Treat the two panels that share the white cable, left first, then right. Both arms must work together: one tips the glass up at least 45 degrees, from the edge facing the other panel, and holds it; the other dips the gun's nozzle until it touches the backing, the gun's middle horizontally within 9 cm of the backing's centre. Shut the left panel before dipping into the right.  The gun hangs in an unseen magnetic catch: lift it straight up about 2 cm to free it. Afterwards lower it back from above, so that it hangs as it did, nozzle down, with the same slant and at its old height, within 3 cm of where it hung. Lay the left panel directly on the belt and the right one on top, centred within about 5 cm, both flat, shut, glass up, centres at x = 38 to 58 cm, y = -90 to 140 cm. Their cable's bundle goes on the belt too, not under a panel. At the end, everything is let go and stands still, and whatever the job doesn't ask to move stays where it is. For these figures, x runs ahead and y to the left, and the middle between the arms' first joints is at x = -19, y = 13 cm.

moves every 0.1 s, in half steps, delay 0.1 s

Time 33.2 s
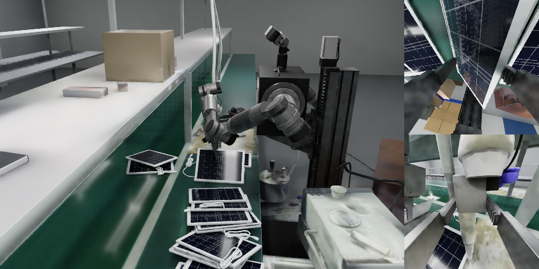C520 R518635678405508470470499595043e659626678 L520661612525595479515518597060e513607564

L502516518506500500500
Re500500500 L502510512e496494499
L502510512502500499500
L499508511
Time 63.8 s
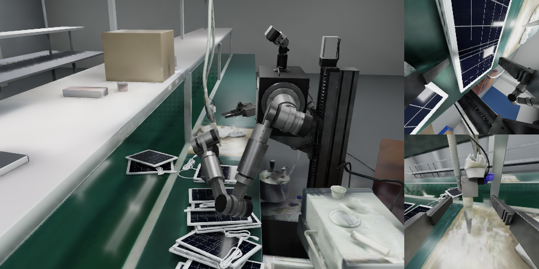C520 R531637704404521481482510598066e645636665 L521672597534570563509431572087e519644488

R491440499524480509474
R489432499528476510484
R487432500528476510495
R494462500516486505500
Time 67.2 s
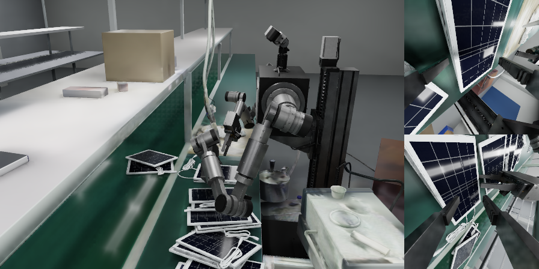C520 R525660623466570438479430432041e567651723 L521672597534570563509431572087e519644488

R483542531528490514500e467476521
R486532528523492511500e473482515
R488522521516494510500e483486512
R491512511508498506500e492492507
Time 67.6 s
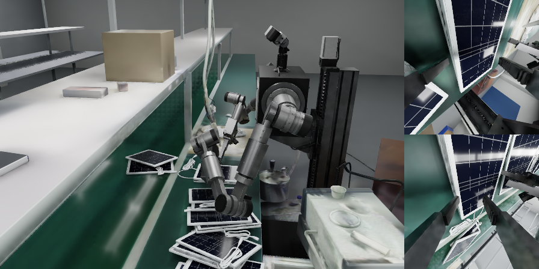C520 R522668629463577448490441420041e561647726 L521672597534570563509431572087e519644488

R497504503e497498503
hold
hold
hold
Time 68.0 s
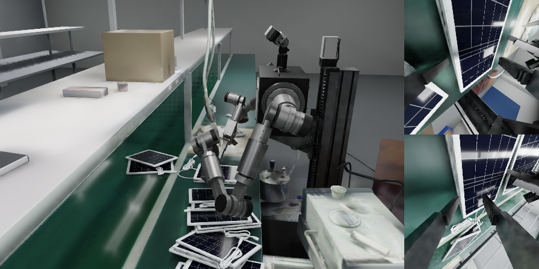C520 R521669629462577449490442419041e562646727 L521672597534570563509431572087e519644488

hold
R502514499e513504506
R506542500e537510515
R511546501e541510516
R507524502e520504508
R502506499
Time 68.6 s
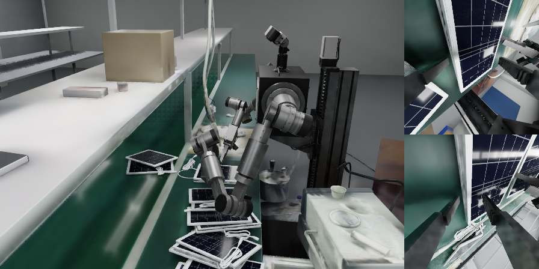C520 R523676629462578449491442419041e566647729 L521672597534570563509431572087e519644488

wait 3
R500502500 L499500503
L499500504
R500502500 L502500506
R500504500 L502500506e511512513
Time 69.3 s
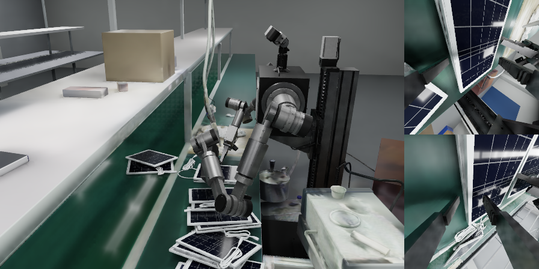C520 R522676629462577449491442419041e566647730 L521671597534570563509431572087e520644489

L499500504e513514515
R501504502 L502500506
L500500506
R498504501 L499500504
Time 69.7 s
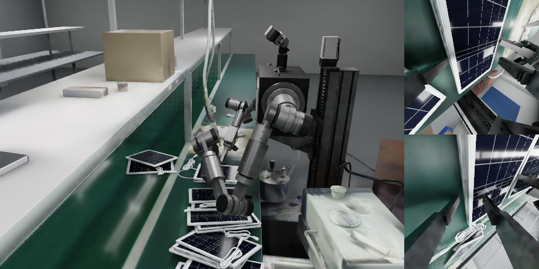C520 R523676629462577449491442419041e567647730 L521671598534570563509431572087e521645491

hold
L501500504
L502500506e511510513
L500498506e511512513
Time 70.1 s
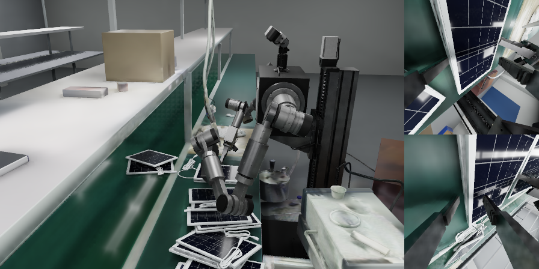C520 R522677629462577449491442419041e567647730 L521672599534570563509431572087e521646492

L502498506
L502500506
L500500506
L499500504
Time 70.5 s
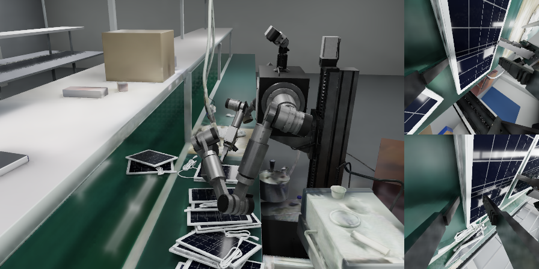C520 R522677629462577449491442419041e567647730 L521671600534570563509431572087e522647494

L499500504
L501500504
L501500504e509508510
L500500506e510508511
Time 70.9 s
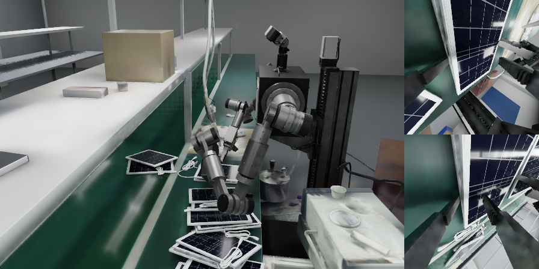C520 R522677629462577449491442419041e567647730 L521672601534570563509431572087e522647495

L500498506
L501500504
Re506506494 L502500506
Re508506493 L500498506
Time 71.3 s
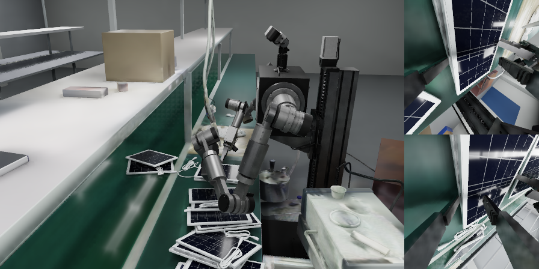C520 R522677630462577450491443419041e567647730 L521672602534570563509432572087e523648497

L500498506
L500500500
L500500500
hold
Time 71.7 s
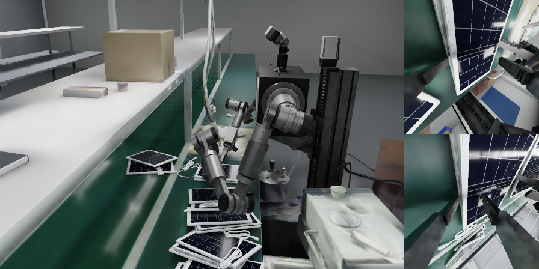C520 R522677630462578450490443419041e568648730 L521672602534570563509432572088e522648497

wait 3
R500498500
R499494498
R499492498
R499494498
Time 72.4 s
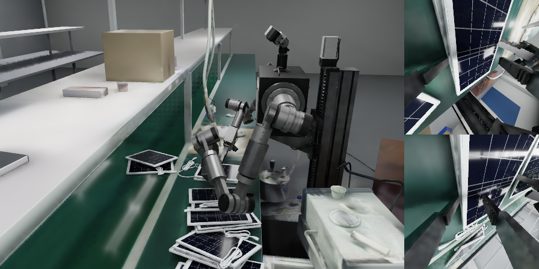C520 R523677630462578450490443418041e568648730 L521672602534570563509431572088e523648497

R501488497494500500500
R499478498487500500500
R499474496482500502500
R499470496478500503500
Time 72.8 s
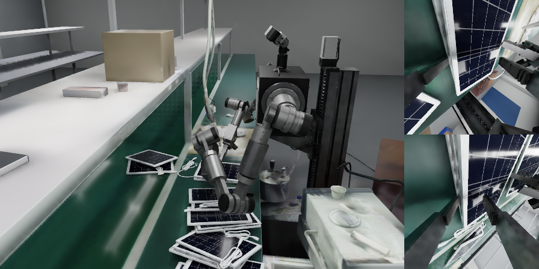C520 R522674630462575446490438422041e570647732 L521672602533571563509432572088e523648497

R501476496480502502500
R502482493482502502500
R501490491480500502491
R499496492480500502491
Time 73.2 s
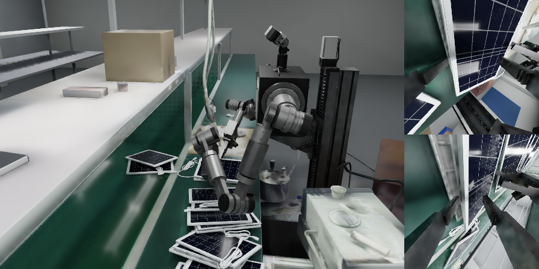C520 R522669628459563433492425434037e580645740 L521672602533571562509432573088e523648497

R499500496484500501495
R501498496484500503488
R501498496484500503488
R501500496485500501494
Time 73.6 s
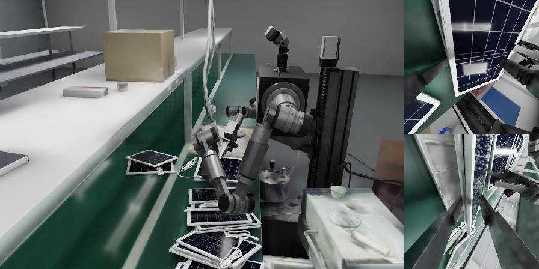C520 R522668627459554427494418443026e587643744 L521672602533571563509432572088e523648497

R501500496487500500500
R501498497492500501500
R500492494484502503477
R501484489476500504477
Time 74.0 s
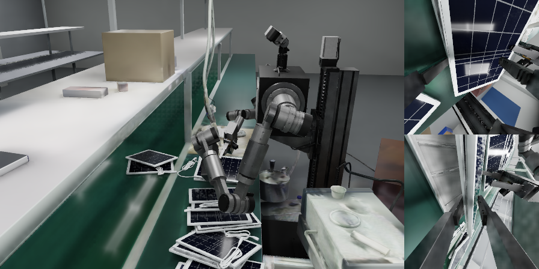C520 R522667625458543420495411454016e591641747 L521672602533571563509432572088e523648497

R501490496485500501484
R500500500498500501487
R500502500501500502487
R500500500500500500487
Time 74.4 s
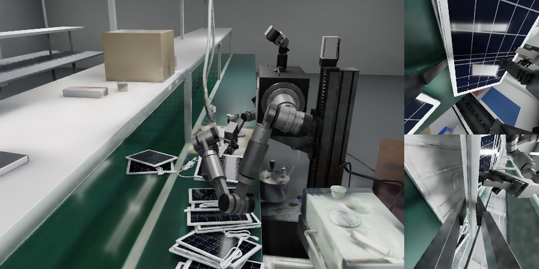C520 R522666624458538418495408460014e593640748 L521672602533570563509432572088e523648497

R500496500 L497492491
R500494500 L492484484
R501494502 L492484482
R501494502 L491484480
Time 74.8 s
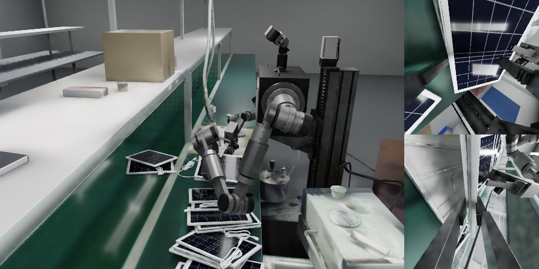C520 R522665624458539418495409460014e593640748 L521669600534570563509431572088e522647496

R501494502 L491484480
R501494502 L491482480
R500494500 L492486484
R499468503 L486466456
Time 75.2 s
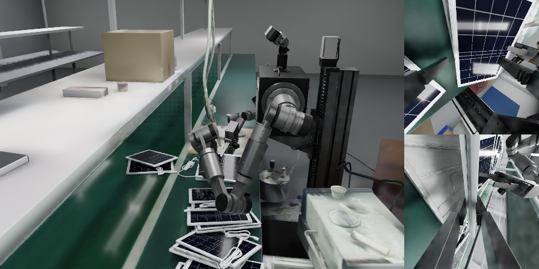C520 R523665625459539418495409459014e593639748 L519665596534570563509431572088e519644491

R497442503 L479442425
R491432499 L481434416
R492430494 L487434416
R486430483 L488436411
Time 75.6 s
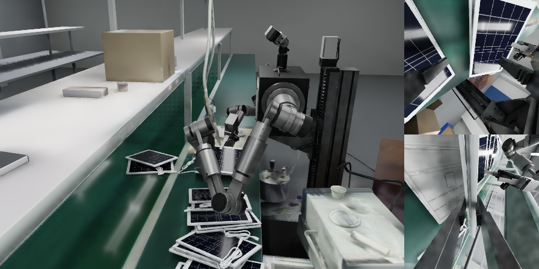C520 R522652625459540418494409459014e587640747 L515651579534569563509431571088e516637480

R482430477 L493438410
R477428468 L495438409
R475430462e410520437 L495438409
R471428457e403512429 L493438408
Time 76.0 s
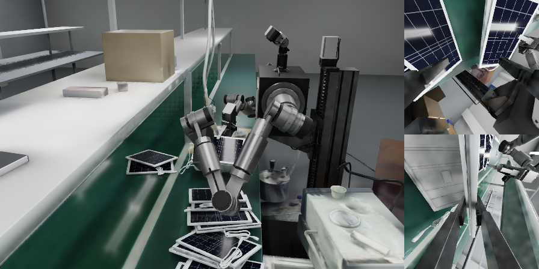C520 R518639620459540418494409458014e574642740 L514639562534569563508431571088e516628467

R467428452 L495436409
R480456471 L498464448
R496486493 L498494486
hold
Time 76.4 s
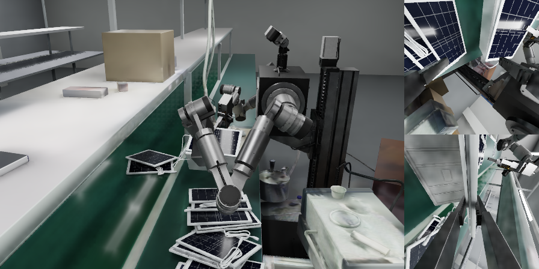C520 R513629613458540418495409459014e557643729 L513629548534570563509431572088e518619456

hold
hold
hold
hold
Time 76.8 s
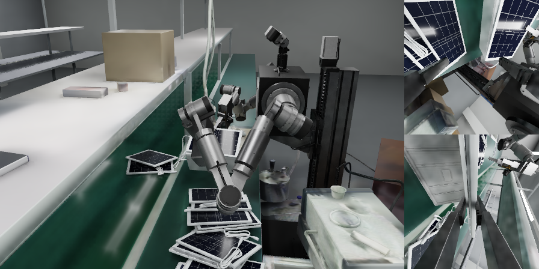C520 R513628613458540418495409459014e558643729 L513629548534570563509431572088e518619456

hold
hold
R491496497499502503490e501502496
R463486489495508504490e497510478
R429474481489514506490e493518458
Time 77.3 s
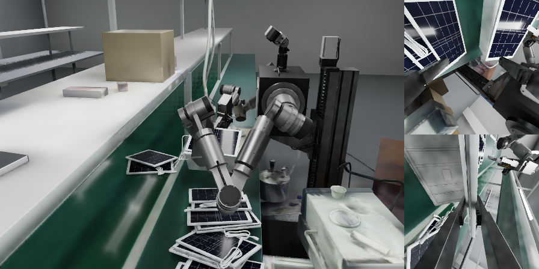C520 R510627611456537418495408461014e557645725 L513629548534570563509431572088e518619456

R402468477485522505490e493524439
R385468477482528504490e493528422
R379474477482530504490e498528410
R379486477486530502490e502524403
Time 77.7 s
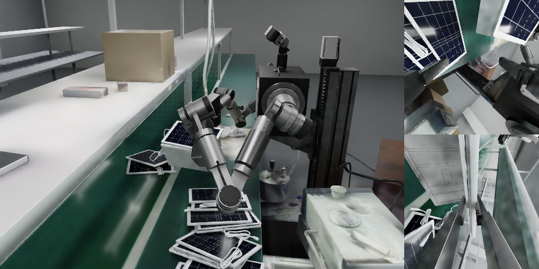C520 R485621607439526425491404474014e556649710 L513629548534570563509431572088e518619456

R388498478490530501490e505520399
R403510479491528499490e509514405
R422518479495524497490e513508412
R441520481499520498490e512504422
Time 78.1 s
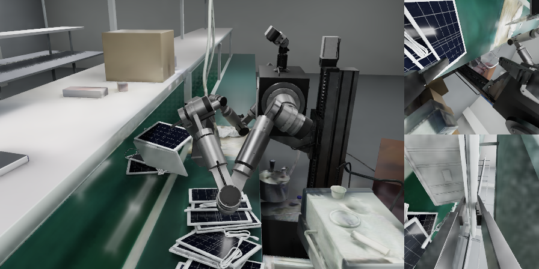C520 R465622604425522437487403481014e557653693 L513629548534570563509431572088e518619456

R461518483501514497490e511500444
R479510488499508498490e506500467
R494502494e503500489
R500500500
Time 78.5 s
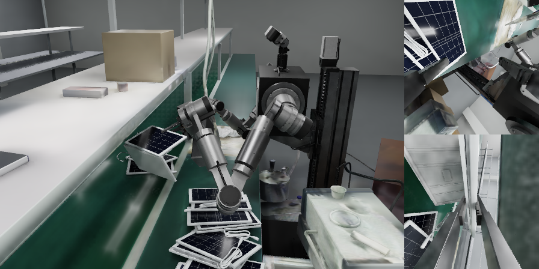C520 R458626601420523444484403483014e559653682 L513629548534570563509431572088e518619456

hold
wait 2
R491500499e493496498
R468500498502502499490e482488489
R442498496504504499490e468478475
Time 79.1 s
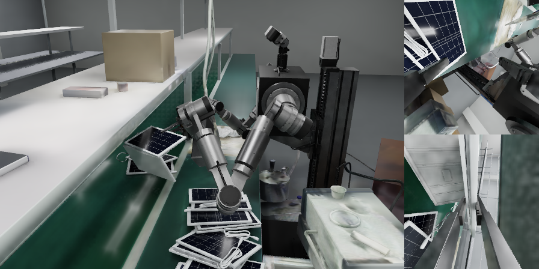C520 R456626601420524445483403483014e557652681 L513629548534570563509431572088e518619456

R421498490504506499490e457468464
R412498481505506496490e450458457
R413502472507506496490e448450452
R420502461507504496490e452446449
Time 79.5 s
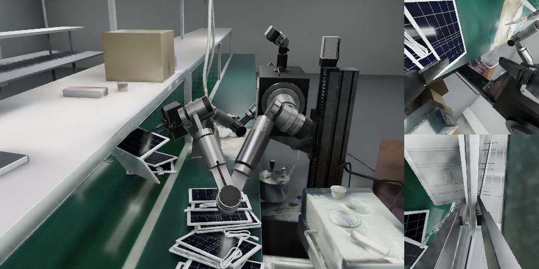C520 R436627597418528450479404479014e547643672 L513629548534570563509431572088e518619456

R431508451511500494490e455442447
R448512443511496494490e462442449
R465514444511496494490e471446457
R477514449511496496490e477454463
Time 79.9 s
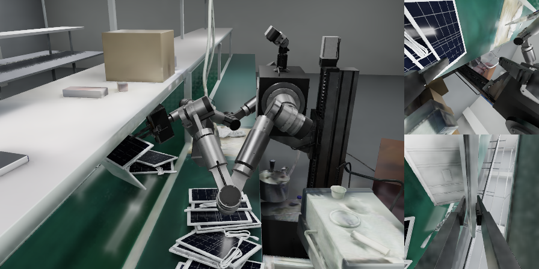C520 R424630586420536452475407472014e539632662 L513629548534570563509431572088e518619456

R488510458508494498490e486464471
R496506474504496499490e492480484
R499500490e496492495
hold
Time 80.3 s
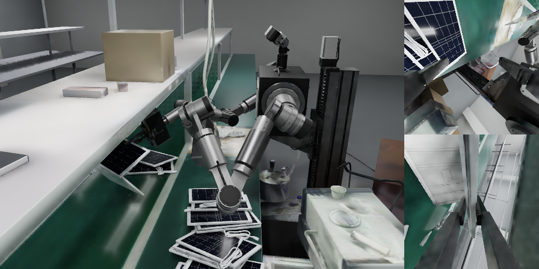C520 R422632580422539451475409467014e537627658 L513629548534570563509431572088e518619456

hold
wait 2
R500510494e502500499
R502536480500498500490e504504499
R506564467498494501490e510510499
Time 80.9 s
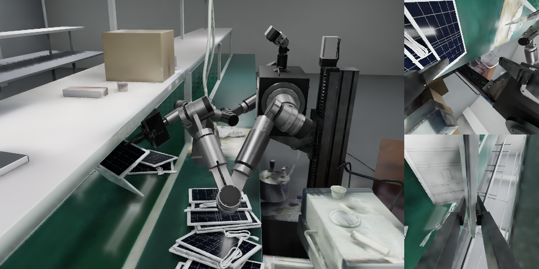C520 R422635579422539451475409468014e537627658 L513629548534570563509431572088e518619456

R507590464496494501490e515516499
R507606470497498503490e516518499
R510610484497502503490e516518499
R508600499e515518499
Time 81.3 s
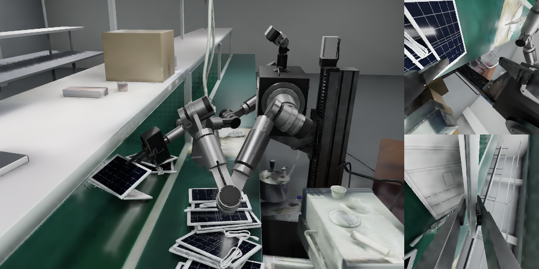C520 R424656572422535448478407470014e540630657 L513629548534570563509431572088e518619456

R507582508498504501490e512512498
R503550509e508508499
R503518503e502502499
hold
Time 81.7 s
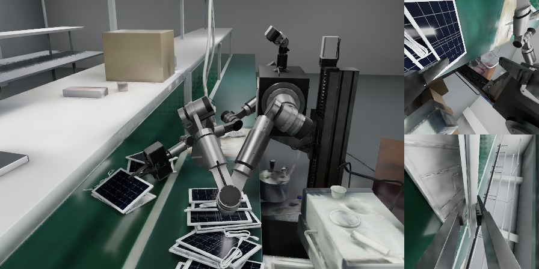C520 R425667573421534449478407472014e542632657 L513629548534570563509431572088e518619456

hold
hold
hold
R500504500508502498514
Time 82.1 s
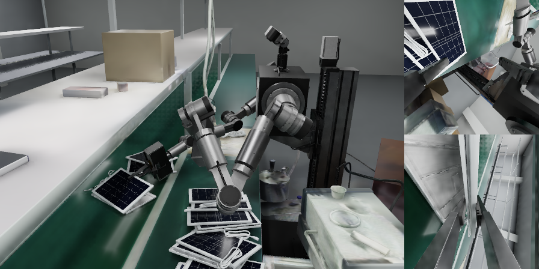C520 R425667573421534449478407472014e542632656 L513629548534570563509431572088e518619456

R501508502513502494513
R504512505517500488522
R506514511520500485514
R506518513518500486506
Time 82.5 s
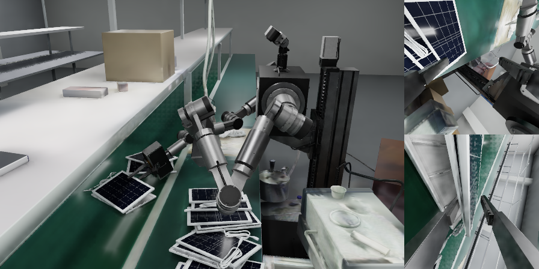C520 R425670575424547455470413461040e541629654 L513629548534570563509431572088e518619456

R508520512517500488500
R508518510516500491500
R508518510515500489500
R508522512517500486500
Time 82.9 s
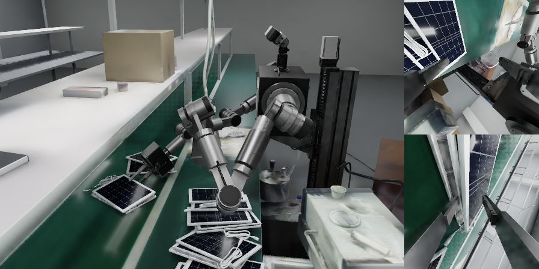C520 R427673577428557460463420452040e539625652 L513629548534570563509431572088e518619456

R512504511510500492500
R518488509
R538474521
R552456529
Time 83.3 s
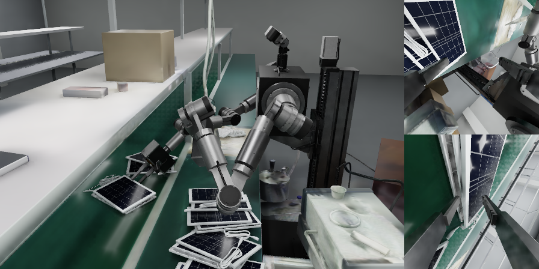C520 R430670579430561463461424448040e540625652 L513629548534570563509431572088e518619456

R564446536
R574438539
R544470524
R511502507
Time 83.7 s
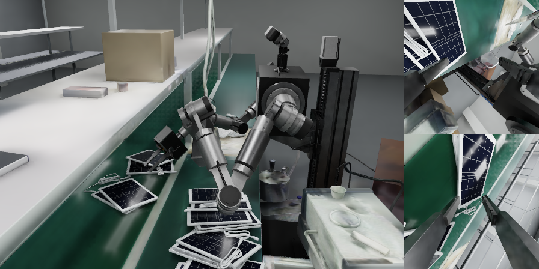C520 R443658586430561463460424449040e549637655 L513629548534570563509431572088e518619456

hold
hold
hold
hold
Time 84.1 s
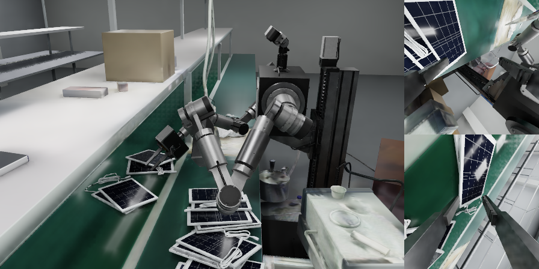C520 R443658586430561463460424449040e549637655 L513629548534570563509431572088e518619456

hold
hold
hold
hold
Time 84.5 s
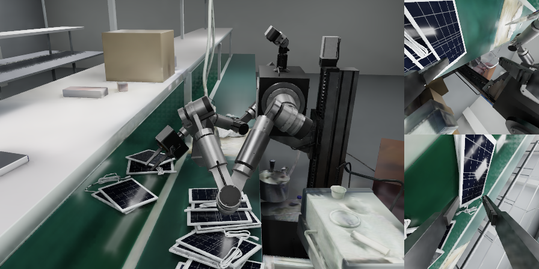C520 R443659586430561463460424449040e549637655 L513629548534570563509431572088e518619456

hold
hold
hold
hold
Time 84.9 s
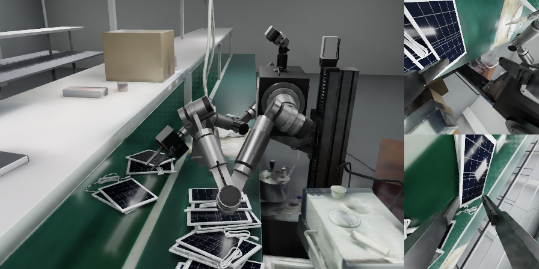C520 R443659586430561463460424449040e549637655 L513629548534570563509431572088e518619456

done
